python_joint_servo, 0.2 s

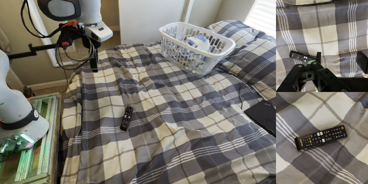R joints 4 -32 6 -153 12 120 12, 345 88 393, -6 12 -99, 16 98 11, 66. Camera 340 -493 779, 26 66 -71, 94 -33 3
arm.servo_j([0.062, -0.553, 0.104, -2.675, 0.215, 2.090, 0.203])
arm.gripper.move(0.066)

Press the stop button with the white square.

arm.servo_j([0.061, -0.413, 0.013, -2.666, 0.205, 2.214, -0.038])
arm.gripper.move(0.025)
